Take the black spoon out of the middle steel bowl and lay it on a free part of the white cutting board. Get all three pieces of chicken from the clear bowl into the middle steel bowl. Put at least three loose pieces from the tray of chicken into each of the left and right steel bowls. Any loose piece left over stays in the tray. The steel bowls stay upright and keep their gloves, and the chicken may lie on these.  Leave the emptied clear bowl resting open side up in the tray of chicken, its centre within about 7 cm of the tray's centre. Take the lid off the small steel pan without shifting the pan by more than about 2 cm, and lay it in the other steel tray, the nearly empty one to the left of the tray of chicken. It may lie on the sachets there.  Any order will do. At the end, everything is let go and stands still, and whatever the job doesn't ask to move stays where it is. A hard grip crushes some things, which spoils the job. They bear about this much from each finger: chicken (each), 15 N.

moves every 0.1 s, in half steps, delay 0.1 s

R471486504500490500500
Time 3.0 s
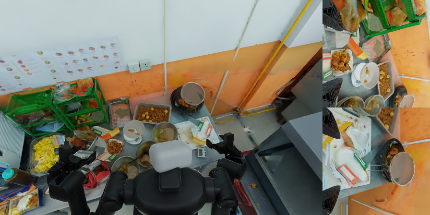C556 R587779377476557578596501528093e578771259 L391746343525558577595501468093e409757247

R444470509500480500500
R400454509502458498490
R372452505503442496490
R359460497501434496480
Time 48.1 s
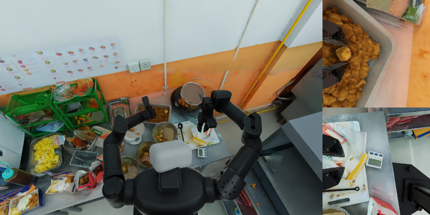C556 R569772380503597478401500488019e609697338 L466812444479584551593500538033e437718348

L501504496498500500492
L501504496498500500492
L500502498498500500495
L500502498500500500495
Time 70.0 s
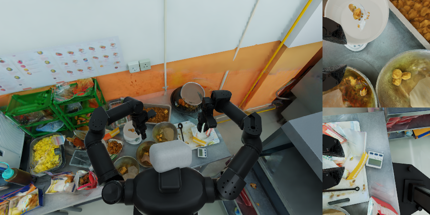C556 R569772380503597478401500488019e609697338 L459791382495600494567499425042e417692344

L438488568505546493500e471450478
L417492578507556495500e463444473
L403500576504562497500e458458470
L417514547500546500500e468482480
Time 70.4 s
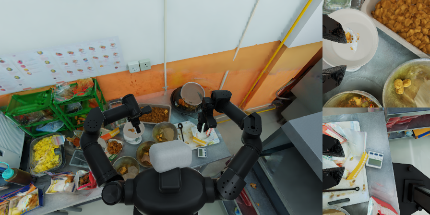C556 R569772380503597478401500488019e609697338 L448790398502600501537500407046e412688341

L439526522497522504500
L475520509500508502500
L492508503
hold
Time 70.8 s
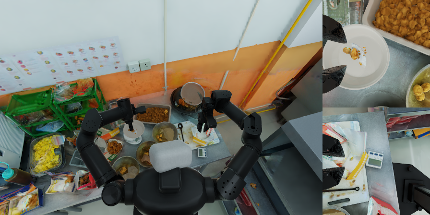C556 R569772380503597478401500488019e609697338 L440793401500600500528500404046e410687339

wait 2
L500522500
L502542500
L502560498
L502566500
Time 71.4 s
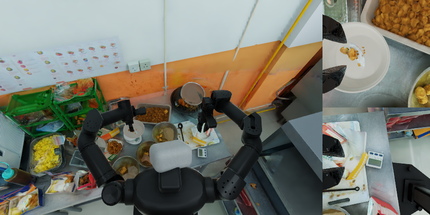C556 R569772380503597478401500488019e609697338 L440800401500600500528500404046e410691340

L502550500
L502530498
L502514502500500498495
L502508502500500498495
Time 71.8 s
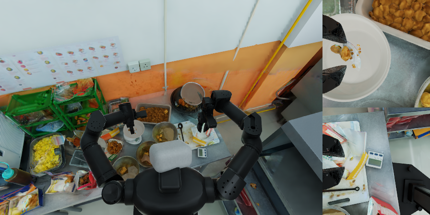C556 R569772380503597478401500488019e609697338 L440807401500600500527500404045e411695341

L500504502500498500492
L502502502500498500492
L502500500500500500492
L502500500500500500492
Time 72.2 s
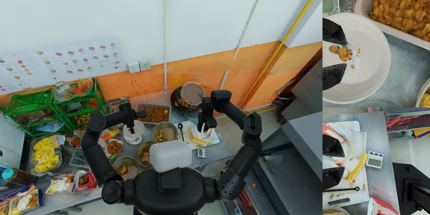C556 R569772380503597478401500488019e609697338 L440808401500600500528500404036e412696342

L502500500500500500492
L502500498500500500492
L500500498498500500492
L500500498498500500492
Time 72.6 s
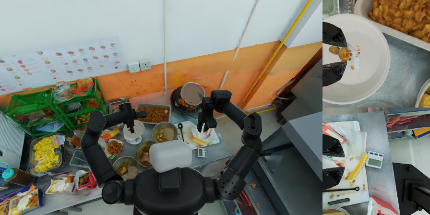C556 R569772380503597478401500488019e609697338 L440808401500600500528500404028e412696342

L500500500500500500492
L500502500500500500495
L500500500500500500495
L503472494500500500506
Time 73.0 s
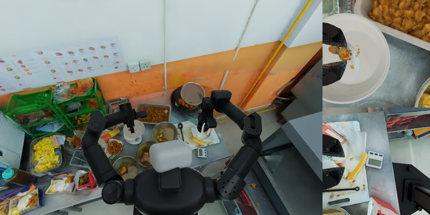C556 R569772380503597478401500488019e609697338 L441808402500600500528500404028e412695341

L505446491
L524420471502474498500
L543412447504448499500
L558428441504446497500
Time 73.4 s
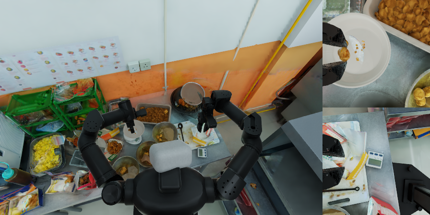C556 R569772380503597478401500488019e609697338 L443796394499600500547500412028e409692340

L558448445505450495500
L552466442503448494500
L553468436503440496500e482470483
L561478419502424498500e469454472
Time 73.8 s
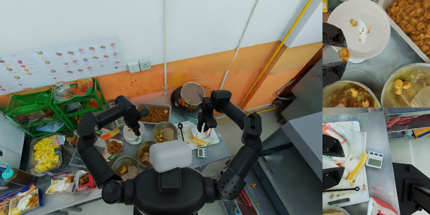C556 R569772380503597478401500488019e609697338 L453789384502600502568500427028e406694338

L558488401502408502500e455460460
L552520386497400504500e449490457
L541550376493404505500e454520466
L530588395493432505500e478546487
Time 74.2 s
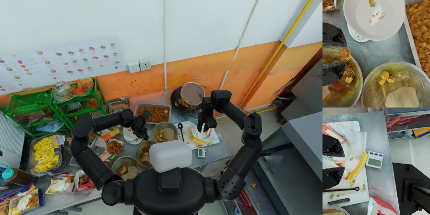C556 R569772380503597478401500488019e609697338 L466789373504600508595499467028e401691334

L525614419494456501500e499562504
L513596451494484499500
L504564484
L502532502500500500514
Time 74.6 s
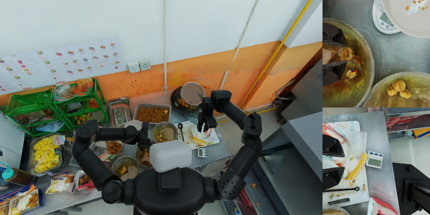C556 R569772380503597478401500488019e609697338 L470808360501600505600499493028e400699334

L500516500500500502511
L499504504502500500508
hold
hold
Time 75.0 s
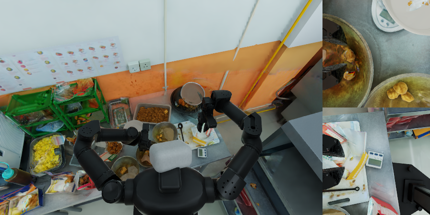C556 R569772380503597478401500488019e609697338 L470810360501600505600500494038e401701334

hold
hold
L500476502
L500452502
L489422519500514500500
